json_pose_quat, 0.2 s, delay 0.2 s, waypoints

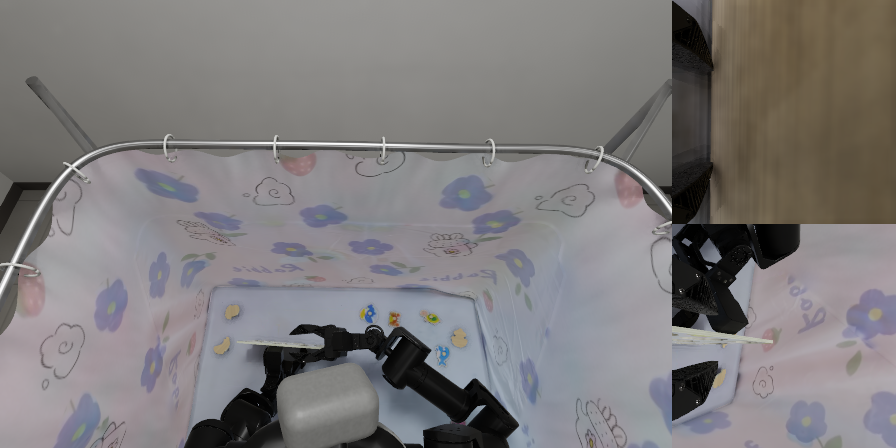R 288 110 248, 4 93 -37, 98 3 18, 47. L 331 149 6, 75 -9 -66, -7 -100 5, 88. Camera 77 -24 1343, 49 1 -87, 1 -100 0
{"right": {"position": [0.288, 0.110, 0.248], "rotation": [0.348, -0.539, -0.628, -0.441], "gripper": 0.047}, "left": {"position": [0.331, 0.149, 0.006], "rotation": [0.039, 0.911, -0.022, 0.410], "gripper": 0.088}}

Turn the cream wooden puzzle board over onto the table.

{"right": {"position": [0.299, 0.108, 0.238], "rotation": [0.322, -0.545, -0.622, -0.461], "gripper": 0.046}, "left": {"position": [0.346, 0.149, 0.007], "rotation": [0.034, 0.910, -0.011, 0.414]}}
